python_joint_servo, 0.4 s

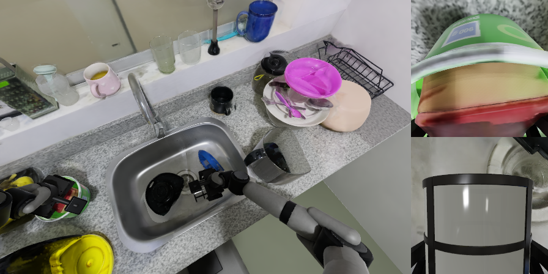R joints -8 50 -31 -99 -13 16 -56, 411 -184 48, 5 42 -91, 99 -11 1, 84. L joints -77 9 -113 -20 -3 -31 -43, 577 279 240, 19 24 -95, -71 71 4, 69. Camera 276 -129 833, 42 -20 -89, -45 -89 -1
right.servo_j([-0.148, 0.872, -0.546, -1.731, -0.229, 0.280, -0.986])
right.gripper.move(0.084)
left.servo_j([-1.338, 0.153, -1.966, -0.348, -0.048, -0.546, -0.752])
left.gripper.move(0.069)

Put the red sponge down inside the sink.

right.servo_j([-0.161, 0.906, -0.547, -1.788, -0.200, 0.315, -0.996])
right.gripper.move(0.044)
left.servo_j([-1.378, 0.172, -1.964, -0.386, -0.030, -0.548, -0.775])
left.gripper.move(0.028)
